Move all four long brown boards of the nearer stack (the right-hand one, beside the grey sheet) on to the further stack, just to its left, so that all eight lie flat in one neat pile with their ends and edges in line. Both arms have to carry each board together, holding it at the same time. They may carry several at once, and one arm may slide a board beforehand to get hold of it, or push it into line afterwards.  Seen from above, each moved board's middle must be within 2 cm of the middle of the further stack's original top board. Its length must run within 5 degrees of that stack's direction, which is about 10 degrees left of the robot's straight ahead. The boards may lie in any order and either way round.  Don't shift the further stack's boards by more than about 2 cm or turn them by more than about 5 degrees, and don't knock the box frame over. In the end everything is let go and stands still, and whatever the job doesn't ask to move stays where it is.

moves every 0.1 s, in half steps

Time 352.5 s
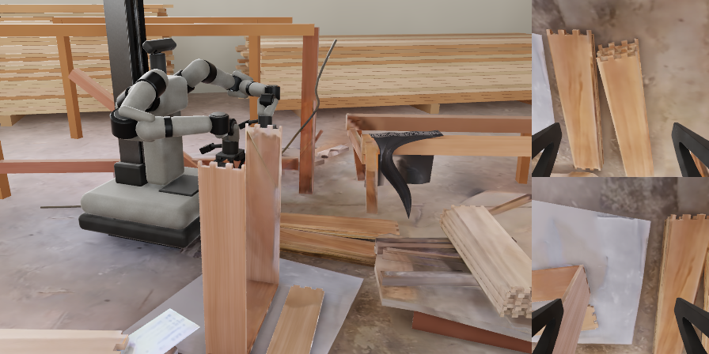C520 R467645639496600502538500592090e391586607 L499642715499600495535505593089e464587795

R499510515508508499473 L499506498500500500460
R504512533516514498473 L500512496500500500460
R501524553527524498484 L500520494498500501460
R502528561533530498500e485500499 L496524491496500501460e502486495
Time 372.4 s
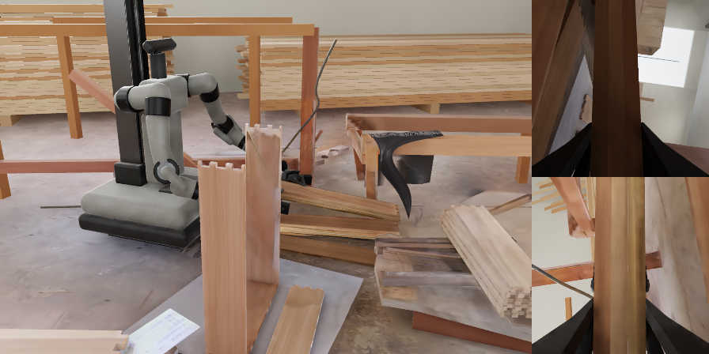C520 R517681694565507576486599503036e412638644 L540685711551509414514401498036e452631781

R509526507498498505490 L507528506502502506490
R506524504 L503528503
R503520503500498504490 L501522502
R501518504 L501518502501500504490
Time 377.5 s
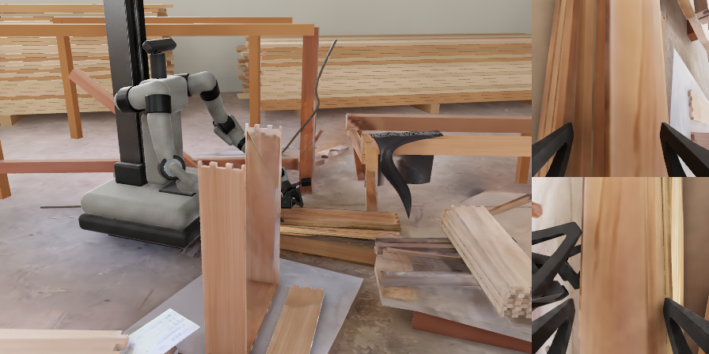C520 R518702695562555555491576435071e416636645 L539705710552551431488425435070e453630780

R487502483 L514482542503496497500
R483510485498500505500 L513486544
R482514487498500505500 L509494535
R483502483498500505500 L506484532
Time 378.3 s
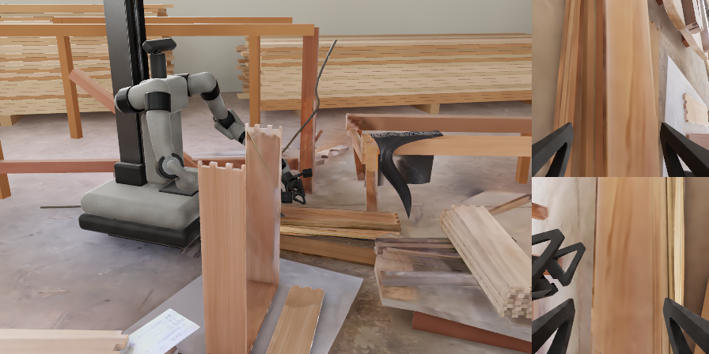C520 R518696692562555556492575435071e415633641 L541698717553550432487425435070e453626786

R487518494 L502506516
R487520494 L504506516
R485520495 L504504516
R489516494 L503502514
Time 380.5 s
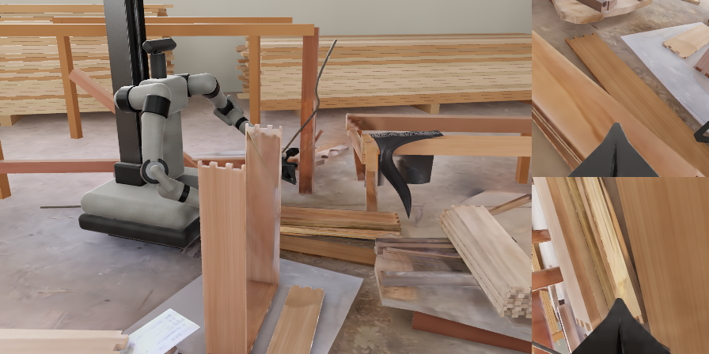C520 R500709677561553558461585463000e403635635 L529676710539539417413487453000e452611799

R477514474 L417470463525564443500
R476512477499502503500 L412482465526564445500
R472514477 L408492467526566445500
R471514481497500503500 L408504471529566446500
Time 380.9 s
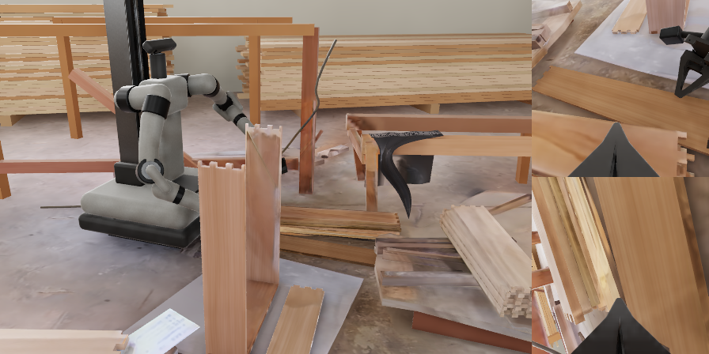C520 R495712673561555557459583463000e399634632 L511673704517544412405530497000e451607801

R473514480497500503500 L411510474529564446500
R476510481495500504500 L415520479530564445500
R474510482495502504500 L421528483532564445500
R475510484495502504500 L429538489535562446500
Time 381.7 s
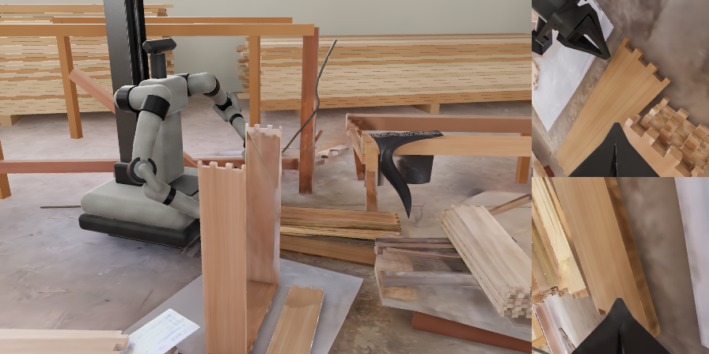C520 R484718669557562554453578459000e394632629 L486687700499579438477560577000e451608800

R495504481496500500500 L511536483540546437500
R500504489 L516520479537540441500
R502506493496500500500 L514512480532534445500
R502508495 L507502484524524457500
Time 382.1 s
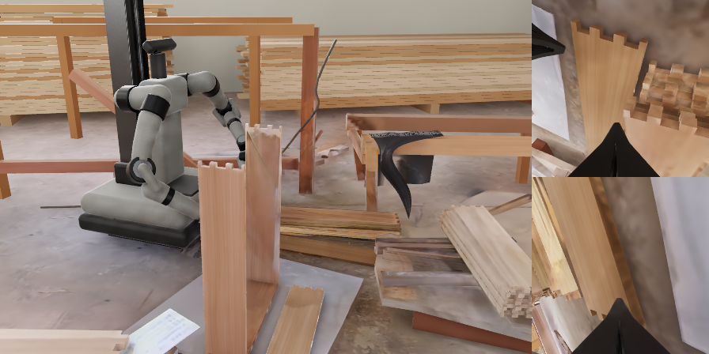C520 R483720666557564552452577457000e394632628 L488694698522589461525534591000e452614795

R503508497 L505498490521516464500
R503510497 L504522494512508480500
R507506502 L506550498502502493500
R510504503 L507576506
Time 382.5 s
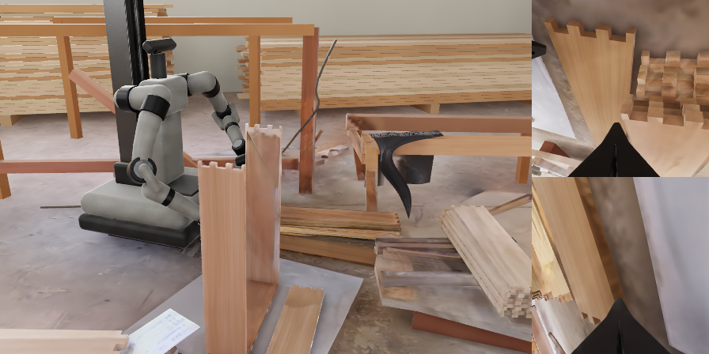C520 R482722665556565551452576456000e394632629 L489700698531589465534524591000e451618792

R507504502e513496501 L499588509
R506504500e513496499 L500578500
R508502499 L502568495
R511498500 L503552492
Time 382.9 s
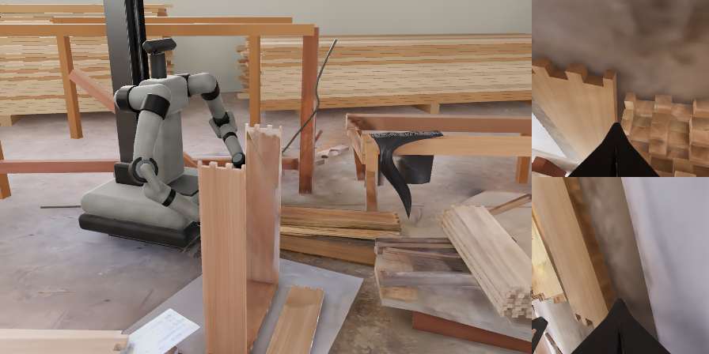C520 R481724666556565551451576456000e395632629 L489715699530589466534524591000e449625788

R511498500 L504542494
R509496501 L504520494
R508496499 L507506495
R508494499 L509498495
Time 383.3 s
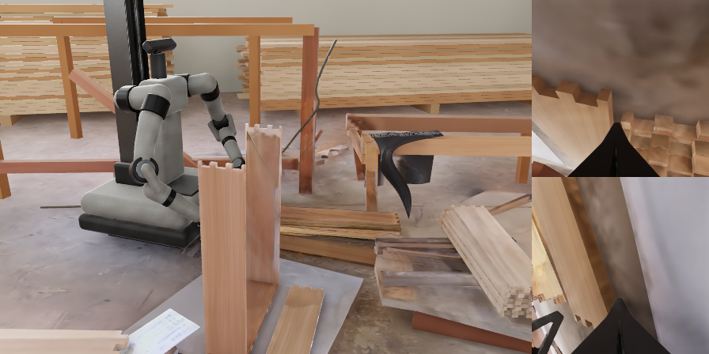C520 R482724666556565551452576457000e396632629 L488719699529589465534524591000e448627786

R508494499 L509498496
R506496500 L508498499
R504498500 L508500499
L506500498
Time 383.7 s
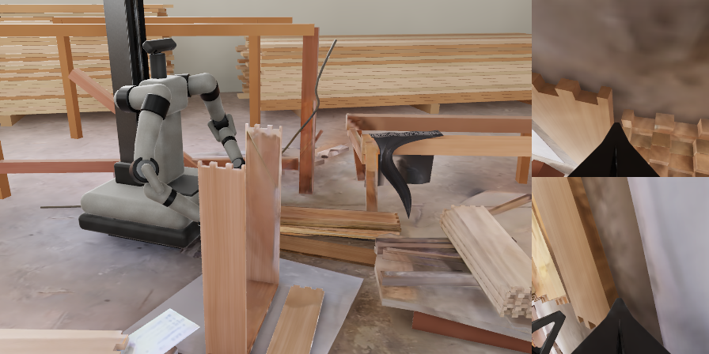C520 R483724666557564551452577457000e396632630 L489719699530589465534524591000e448628786

L504498499
hold
hold
R501502502 L499508498
R501504504 L500518500
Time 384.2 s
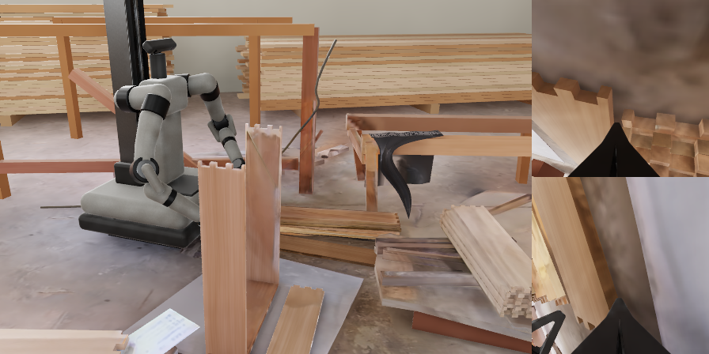C520 R483724666557564551452576456000e396632630 L489720699531589465534524591000e448628786

R503506507 L500524500
R503506507 L497524499
R503506507 L495518493
R502504506 L496510491
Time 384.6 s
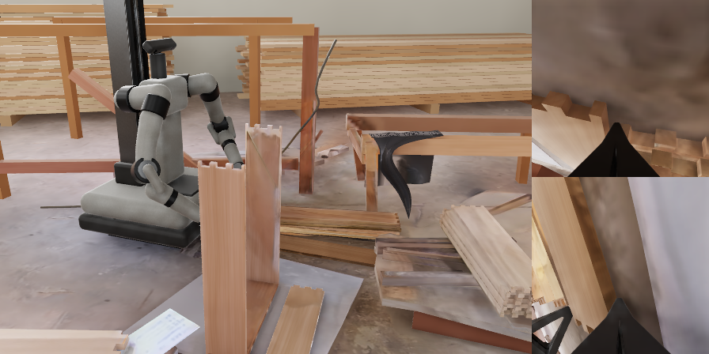C520 R483725667557564551453576456000e397633631 L489724698531589465534524591000e448630783

R501504508 L498504488
R501502508 L496504489
R501502508 L494504490
R502502512 L492502486
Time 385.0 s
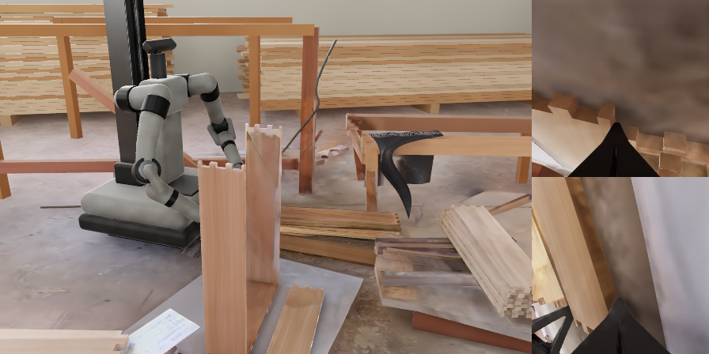C520 R484725667557564551453576456000e397633631 L490724697531588465534524591000e448631782

R504500516 L492500484
R505498519 L491498482
R504496522 L490496485
R505496524 L490496485
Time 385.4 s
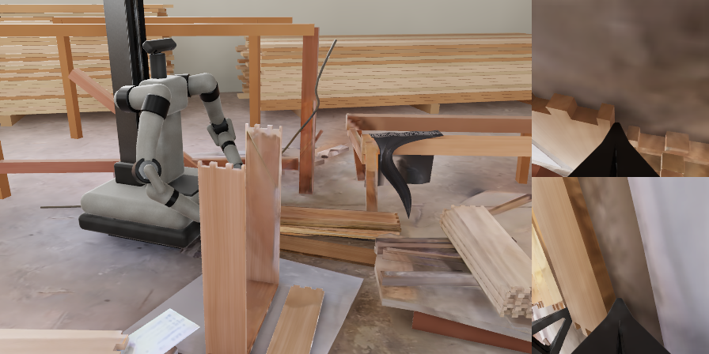C520 R484725667557565550452576456000e398633631 L490724696532589467533523592000e448631782

R507492525 L489498487
R505492524 L489498487
R505492524 L489496487
R503492525 L489496487
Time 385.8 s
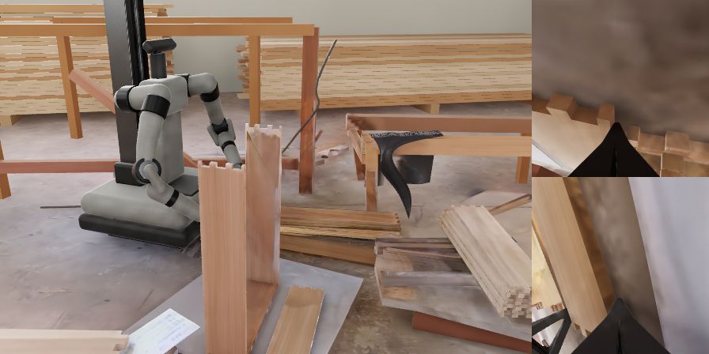C520 R484725667557566549452575455000e398633631 L490724696532589467533522592000e448631782

R501490525 L489496487
R501488525 L489494487
R502486527506498500500 L491492488
R503484529508498499500 L495490491499502503500
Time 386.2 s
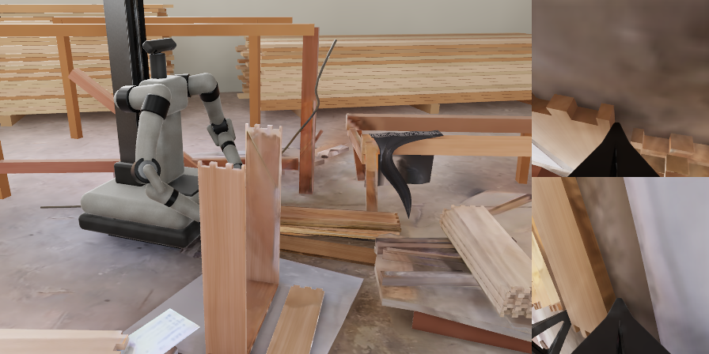C520 R484725666556567548451574454000e397633631 L489724695531589467533523592000e448631781

R505482530508498499500 L497490493
R505480530508498499500e507492495 L498490494
R504478533508498499500e507492495 L499488496499502503500
R503480535508496499500 L500484494
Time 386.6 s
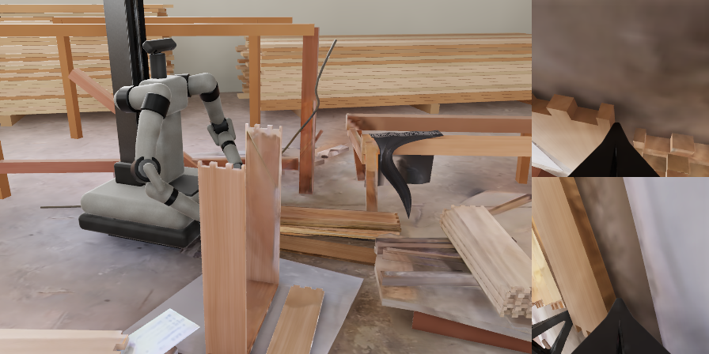C520 R483724666556567549450574455000e397631629 L488723695530589467533523592000e448631782

R510470532508498499500 L502478495500502504500
R507464536510498503500 L503474497
R507460534510496503500 L505468496501502504500
R507460534510496503500 L504468494501502504500
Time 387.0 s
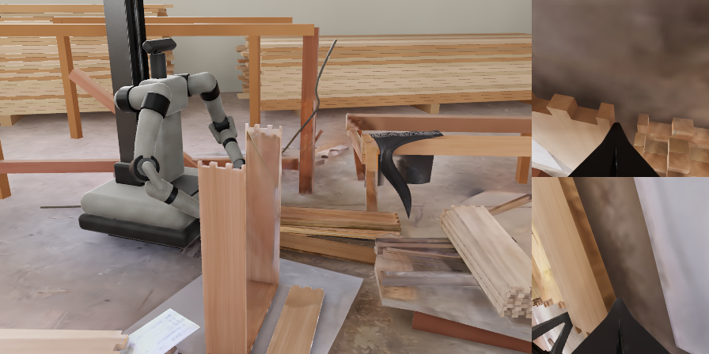C520 R483721665554569549447573456000e397630628 L488719695527591468532523592000e449629783

R505470536509496501500 L503478497
R504480537508496499500e509492496 L501490497
R502486538510494498500e508494499 L499496498
R503488535510496498500 L499496496
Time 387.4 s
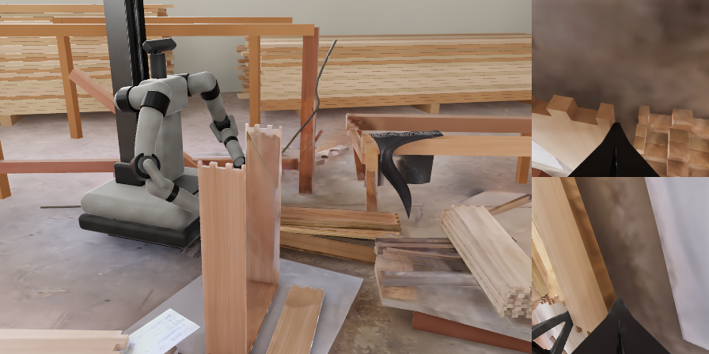C520 R484719665553569549447572456000e398628626 L489718695527591468532523592000e450628783

R507486534509498496500 L500496496
R507486534507498497500 L500496496
R506486532507498497500 L500496496
R506486532507496497500 L500496496
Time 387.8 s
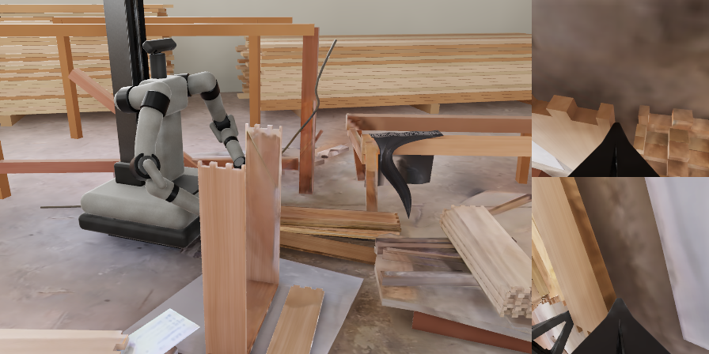C520 R484719665553569549447572456000e398628626 L489718695527591468532523592000e450628783

R506486532507496497500 L500496496
R506486532507498497500 L500496496
R506486532507496497500 L500496496
R506486532507498497500 L500496496
R506486532507498497500 L500496496
R506488532507498497500 L500496496
R503484531508498499517 L501492497
R500482528508498499517 L501488497499500503500
R500476528510496498516 L500482496
R501472532511496496500 L500478494500502504500
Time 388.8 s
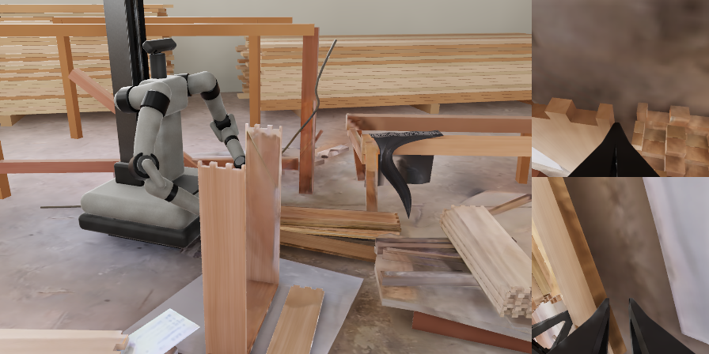C520 R483717665553569549446572457015e397627625 L489717695525592469532522592000e451627784

R504466533521496488500 L503470492500502506500
R506460532531496480500e499488492 L508462493500500506500
R505464530536496477500e500494496 L507460491498500505500
R499470530538494477500 L507462491497502503500
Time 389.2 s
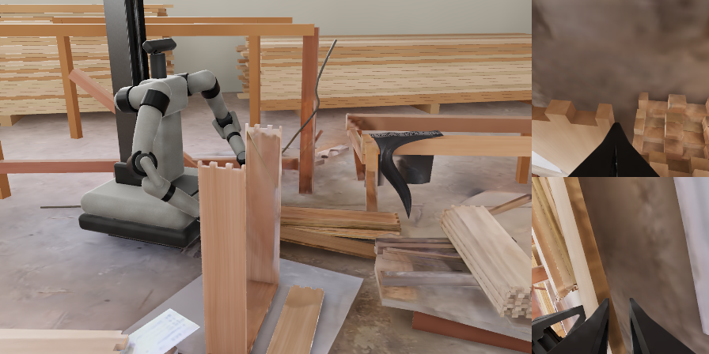C520 R484712665561552560457585469016e396626624 L489712695521593470531522593000e453624784

R501474530535494474500 L509468490
R499482530533494474500 L508476493
R497488536535494474500 L509482495
R497490536535496474500 L509484495
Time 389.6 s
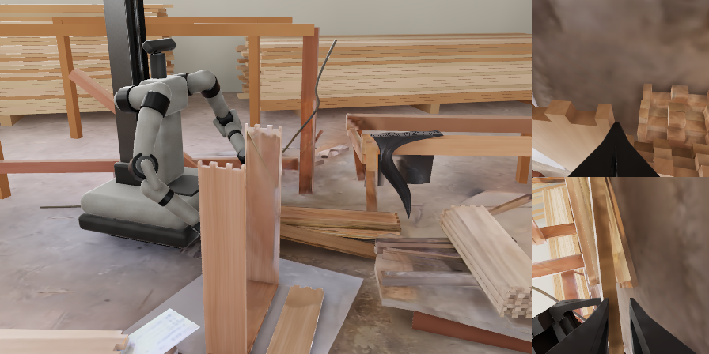C520 R485709665568527569475596487016e397629626 L489709695520593470531523592000e454623785

R497492536533496474500 L509486495
R497492536529496476500 L509486495
R498492535520496486500 L509490495
R498496533512496493500 L509492495
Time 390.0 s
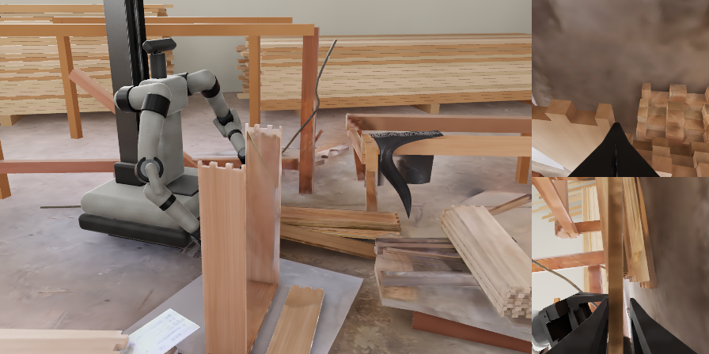C520 R485708666570509571488599500017e400632631 L489709695520593470531523592000e454623785

R497496531507494497500 L506504493
R497496531506494500500 L503516492
R496496529506494500500 L503512490
R496498512 L504520505
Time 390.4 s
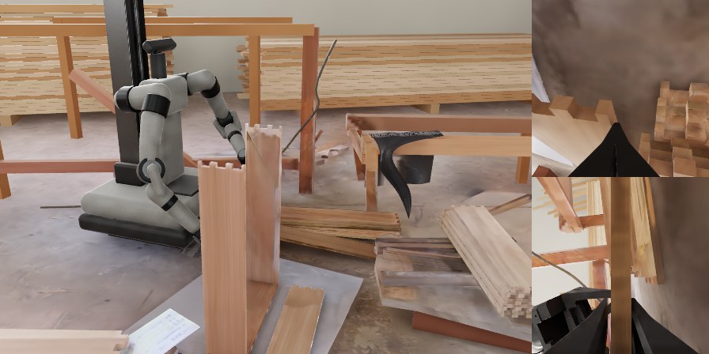C520 R485707671568505573489599504018e401634632 L488709691520592466532526591000e454624783

L506532521506496500500
R498502494 L504532522506496500500
R499502496 L506528521506498500500
R497504497 L510520520506498498500
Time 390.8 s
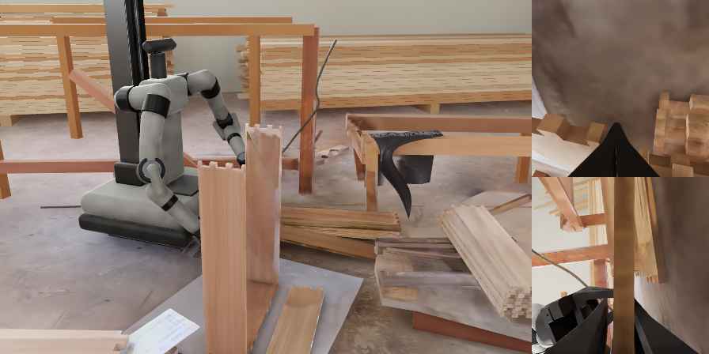C520 R485707671568504573489599504018e401634632 L488712691519592467532526591000e453626782

R497502497 L510522520506498498500
L508522521506498498500
L507526523506496498500
L507524523506496498500
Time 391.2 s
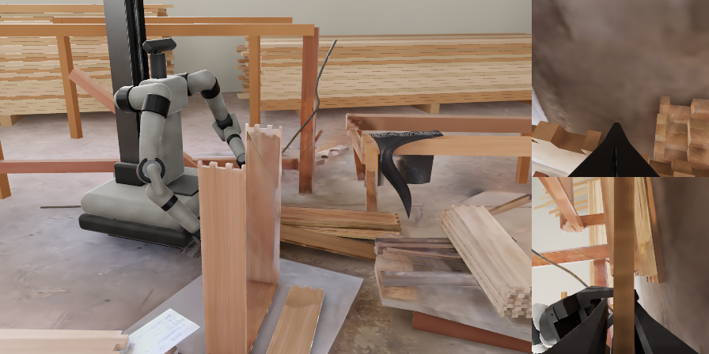C520 R484707671568504573489599504018e401634632 L487714691520592467532526591000e453627782

L509520522506496498500
L510516522
L510514522
L510514522
L511514524
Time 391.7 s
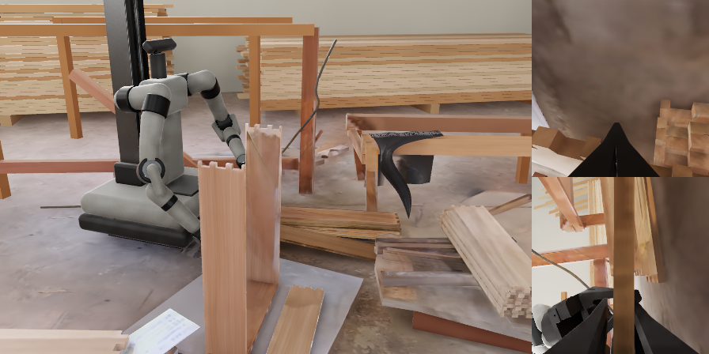C520 R484708671568504573489599504018e401634632 L487714691520592467532526591000e453627781

L511514524
L509510518
L506504510
L505504509
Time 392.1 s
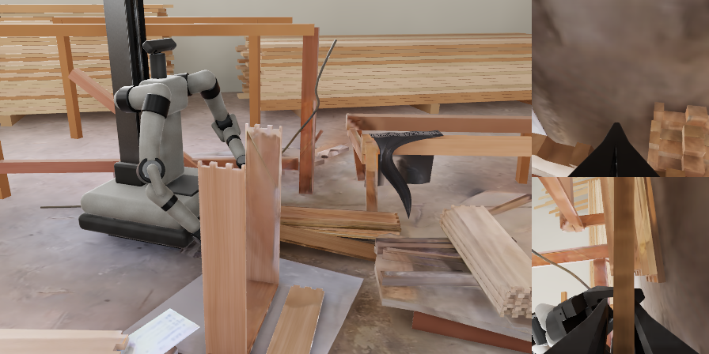C520 R484708671568504573489599504018e401634632 L488715692520593468531525592000e453627781

L505502507
L502502506
hold
hold
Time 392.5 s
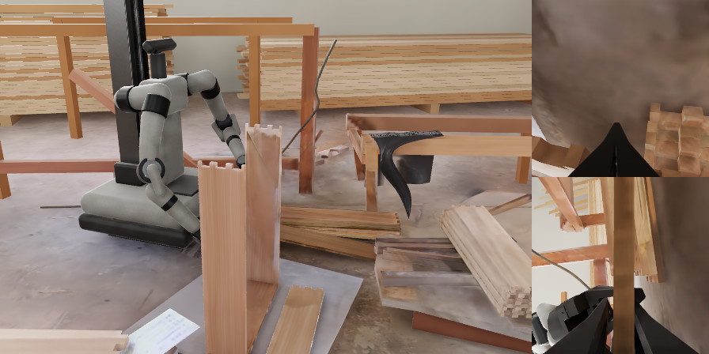C520 R484708671568504573489599504018e401634632 L488716693520593469531524592000e453627782

hold
hold
R501502502500500500483 L503490507498500494540
R501502502500500500483 L506482515495500487540
R502500499500500500489 L502470516492502484534
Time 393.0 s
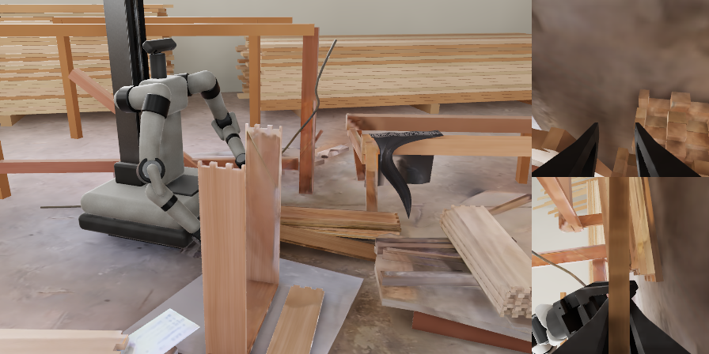C520 R484708671568505573489599504012e401634632 L490714695526591469531523592028e452626784

R502500499500500500489 L494464513492504486513
R501500502500500500489 L493446509495502493500
L495428504
L498418501
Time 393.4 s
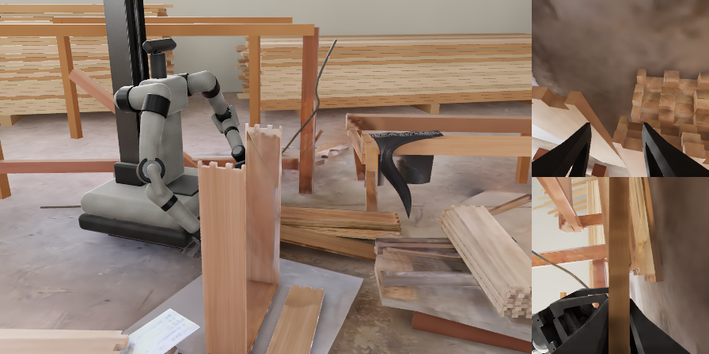C520 R484708671568505573489599504012e401634632 L489703698531589466533524591041e452619791

L506416498
R503496501 L503448503492494512500
R501494502 L498476505481486524500
R500482500501500504490 L502482512471474537500
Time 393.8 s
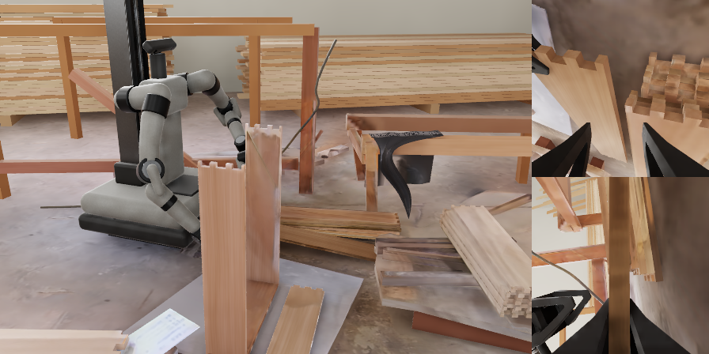C520 R484708671568505573488599504012e400633632 L489693698523588459523536591041e454611795

R500472500502500506490 L500478517464466546500
R498462501502500506490 L509466518459456554500
R495462498501500508490 L517458517455448560500
R497456497501500508490 L536448516453444561500
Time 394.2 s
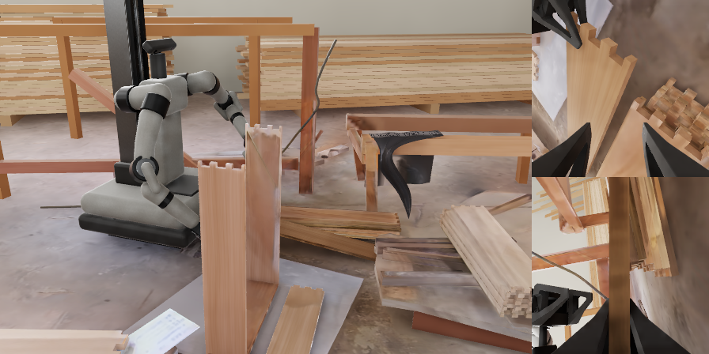C520 R484701672568508573483598505012e396630627 L492685700506578438475561575041e453606799

R496454495502500510490 L544448515455442560500
R496450495502500510490 L553448514456440560500
R496448495502500510490 L556446511456440560500
R498448494502500510490 L563454514458440559500
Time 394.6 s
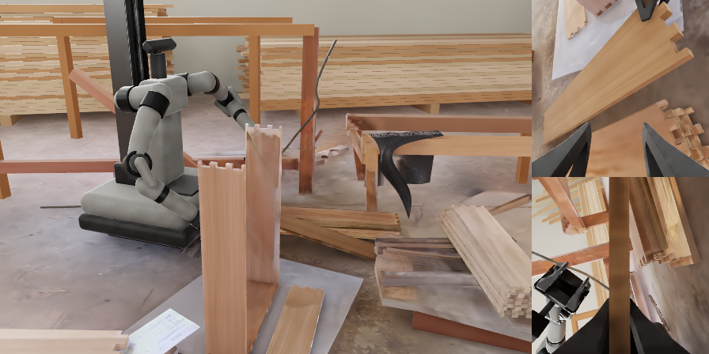C520 R483691672567511574475597508012e392625622 L503675703508559419423555533041e453602802

R498448494502500510490 L570460516461438560500
R500450494499500509490 L570472514463438561500
R498452494499500509490 L570480516466438562500
R500454494501500508490 L566494515468438566500
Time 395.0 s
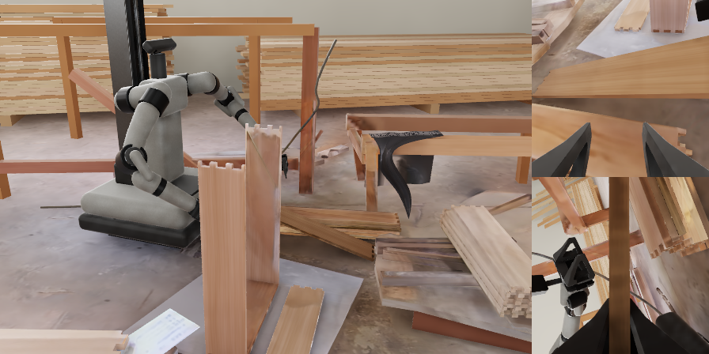C520 R482683672565515574469595508012e390619618 L515670706520545413403522490041e453602802

R502458493501500508490 L559504509468440566500
R502466495 L548518503468442568500
R501470497500502504490e488486492 L538526498470444572500
R503480497e488498496 L524534489469448574500
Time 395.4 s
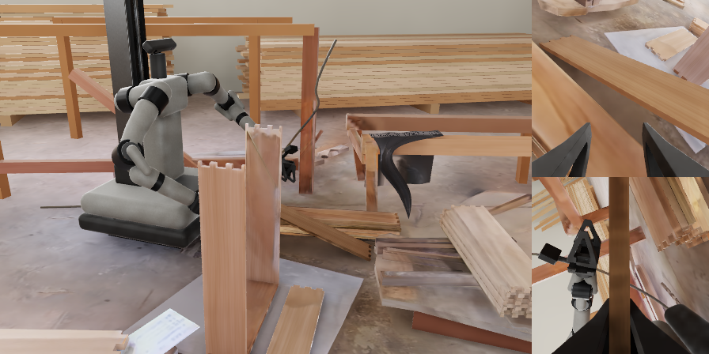C520 R481677672564518575464593508012e388614615 L526674708536541416423462449041e453608799

R505490496 L517538483466450573500
R502498495 L504546473463454576500
R503496497 L493550466462458579500
R504496499 L484544453457464579500
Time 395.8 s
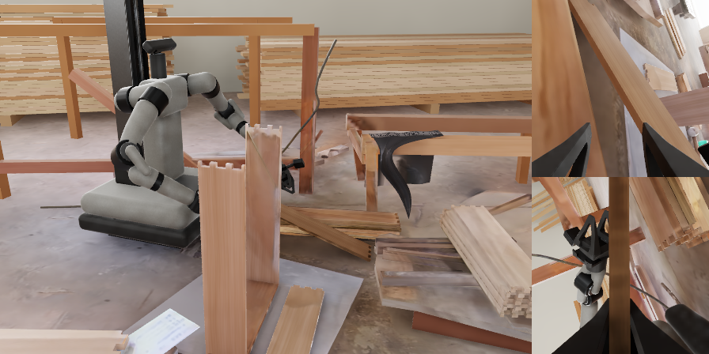C520 R481677671564519574463593508012e387614615 L526682704540540417474419448041e453617794

R504496499 L478538444454466576500
R504496499 L478530442453472567500
R504496499 L476524443456478560500
R504496499 L485512454464482546500
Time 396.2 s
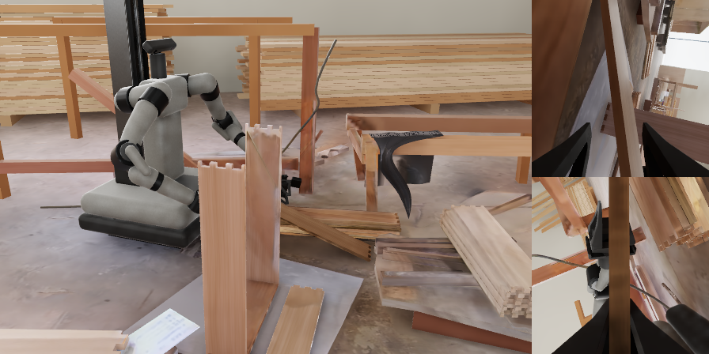C520 R481676672564518574463593509012e387614615 L522688695539533414518406472041e451626787

Re495510504 L489504461471486535500
Re493512505 L495502464482492520500e479544467
L496506461492496507500e477544464
R498500505 L489508449493498503500
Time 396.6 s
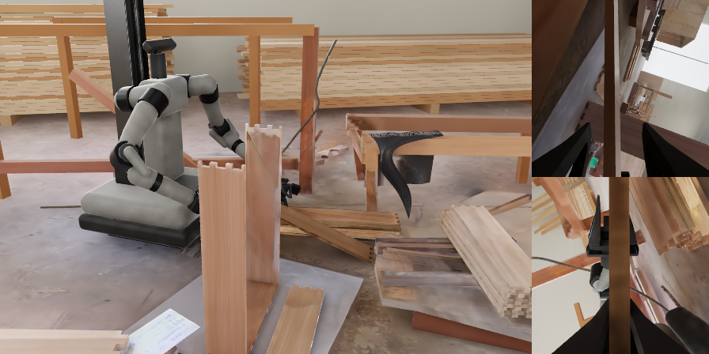C520 R482676670565519573464593508012e386615615 L522688689541526413533407487041e448634781

R498500505 L485510437493500503500
L490510446495498504500
R498500505 L496502450e484530457
L504496471e485524472
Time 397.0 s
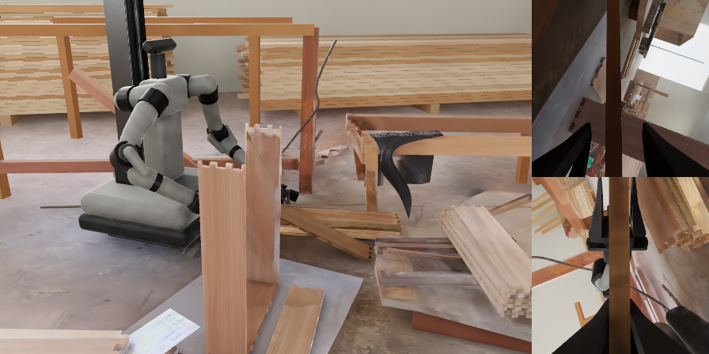C520 R481676671565519574463593509012e386616615 L520690678541524412535407491041e446639774

L499498487
L493502494
L494502496
L496500495
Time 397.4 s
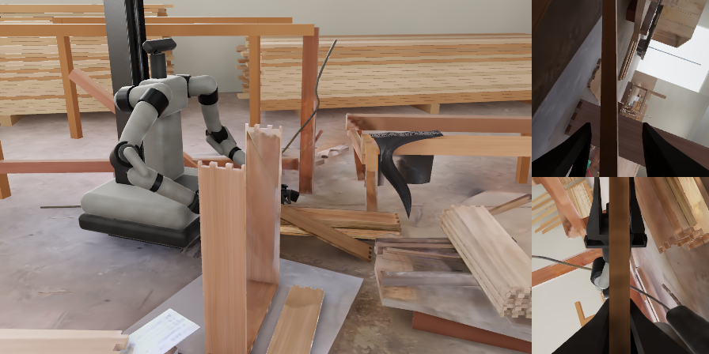C520 R481676671565519574463593509012e386616615 L521690678541524412535407492041e445640772

L496500495
L496500495
L497500497
hold
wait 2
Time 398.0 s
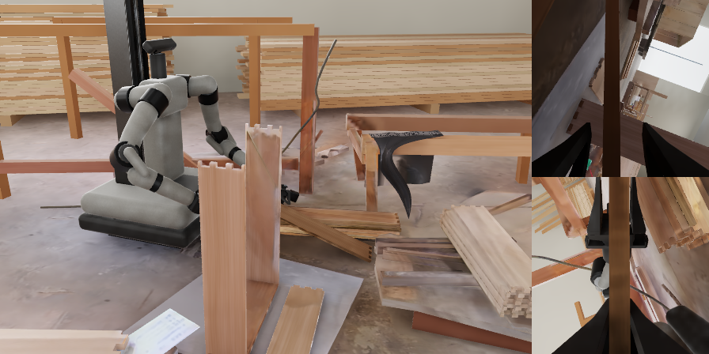C520 R481676671565519574463593509012e386616615 L520690678541524412536407491041e445640772

L497502499497500499460
R500498500 L497506499497500499460
L498504501499500498473
L500500500499500498489
